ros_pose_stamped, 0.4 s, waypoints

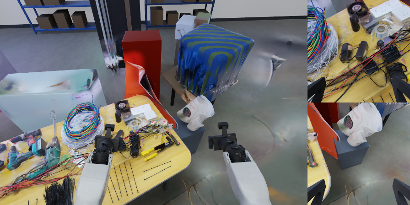R 601 -291 290, 79 -7 -61, 2 -99 13, 89. L 599 290 279, 78 8 -62, -3 -99 -16, 89. Base. Camera 156 60 1009, 70 0 -71, 0 -100 0
right_pose: {position: {x: 0.6015, y: -0.2914, z: 0.2904}, orientation: {x: 0.898, y: 0.039, z: 0.435, w: 0.056}}
right_gripper: {position: 0.0894}
left_pose: {position: {x: 0.5990, y: 0.2904, z: 0.2793}, orientation: {x: -0.898, y: 0.051, z: -0.432, w: 0.067}}
left_gripper: {position: 0.0893}
base: {forward: 0.0000, left: 0.0000, turn_left: 0.000}

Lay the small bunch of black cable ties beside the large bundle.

right_pose: {position: {x: 0.6017, y: -0.2914, z: 0.2904}, orientation: {x: 0.898, y: 0.039, z: 0.436, w: 0.056}}
left_gripper: {position: 0.0870}
base: {forward: 0.0035, left: -0.0003, turn_left: -0.001}
